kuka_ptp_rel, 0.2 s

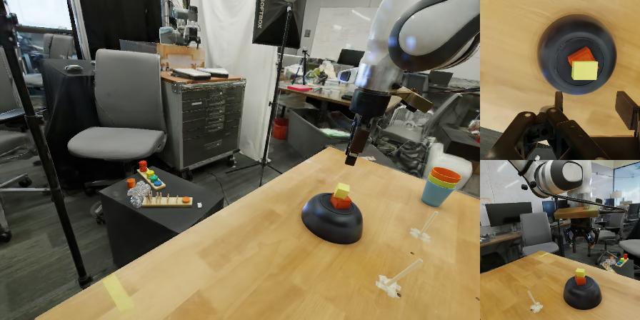R joints -34 27 23 -107 -14 132 -28, 618 -144 206, 0 0 -100, -41 91 0, 56. Camera 430 436 440, 63 -63 -45, -67 -74 9

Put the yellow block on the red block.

PTP_REL {A1 -0.13, A2 0.10, A3 0.14, A4 0.11, A5 -0.18, A6 -0.08, A7 0.08}
GRIP(56.1)
